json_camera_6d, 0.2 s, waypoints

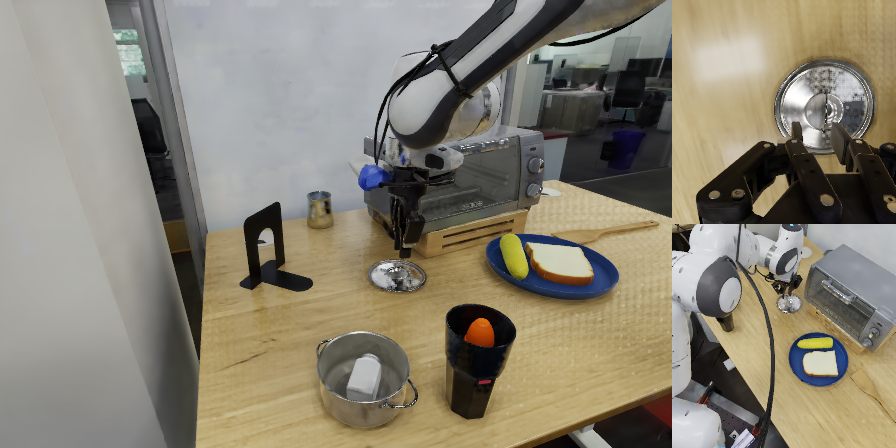R 130 48 702, -1 93 38, -12 -38 92, 32. Camera 417, -3 -91 -42
{"arm": {"position": [0.130, 0.048, 0.702], "rotation": [-0.993, 0.037, -0.116, -0.121, -0.377, 0.918], "gripper": 0.032}}

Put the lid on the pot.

{"arm": {"position": [0.125, 0.052, 0.720], "rotation": [-0.996, 0.060, -0.066, -0.085, -0.406, 0.910], "gripper": 0.032}}
